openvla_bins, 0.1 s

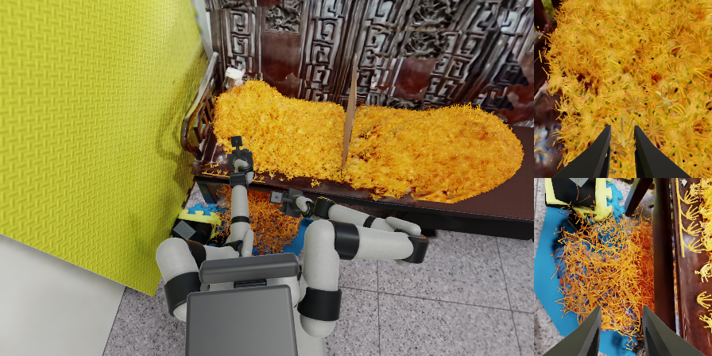R 51 102 1240, -57 10 82, 16 -96 23, 32. L -110 -121 1363, -1 -54 84, 99 -11 -5, 18. Camera 1227, -2 -48 -88

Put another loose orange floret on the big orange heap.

128 128 128 128 128 128 96 142 123 128 130 133 134 0
